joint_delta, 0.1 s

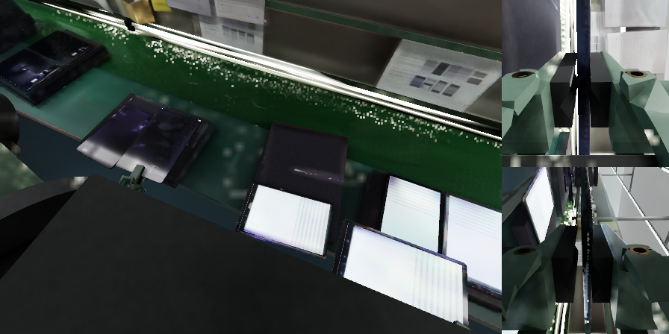R joints 45 -62 -86 -91 148 77 136, 208 -344 168, 32 95 -1, 1 1 100, 8. L joints 139 95 -59 -95 -42 -65 -47, 291 461 95, 99 17 0, 0 -1 100, 8. Torso joints 597. Base. Head 23 60. Camera 100 25 710, 46 20 -86, 38 -92 -1

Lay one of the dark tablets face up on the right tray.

R500500500500500500500492 L509502505490501505503492 B500500500
